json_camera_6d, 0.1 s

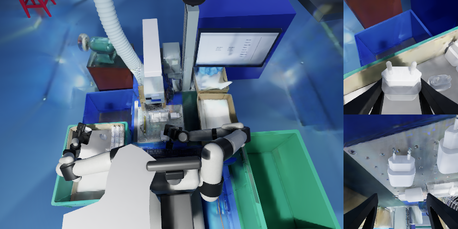R 15 103 1273, 12 1 99, -97 -20 12, 59. L -553 110 1300, 15 -41 90, 94 33 0, 40. Camera 1226, 0 -50 -87
{"right": {"position": [0.015, 0.103, 1.273], "rotation": [-0.202, 0.979, 0.019, -0.972, -0.203, 0.122], "gripper": 0.059}, "left": {"position": [-0.553, 0.110, 1.300], "rotation": [0.301, -0.847, -0.438, 0.942, 0.335, 0.001], "gripper": 0.040}}

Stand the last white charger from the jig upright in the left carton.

{"right": {"position": [0.016, 0.107, 1.274], "rotation": [-0.203, 0.979, 0.008, -0.972, -0.202, 0.122], "gripper": 0.060}, "left": {"position": [-0.564, 0.141, 1.347], "rotation": [0.100, -0.896, -0.434, 0.988, 0.140, -0.063], "gripper": 0.034}}
